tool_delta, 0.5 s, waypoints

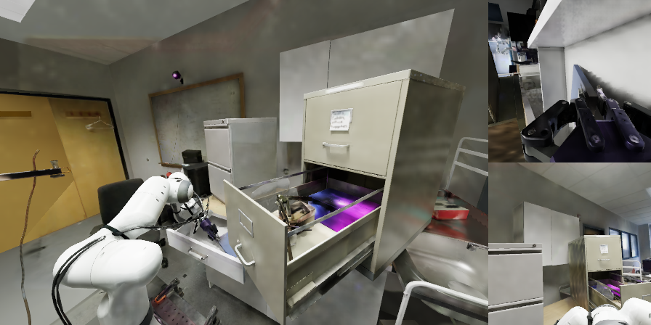R -201 720 859, 68 45 -58, -35 89 28, 20. Camera 639, -1 24 97, 100 5 0

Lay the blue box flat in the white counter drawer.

R502515507499501502516
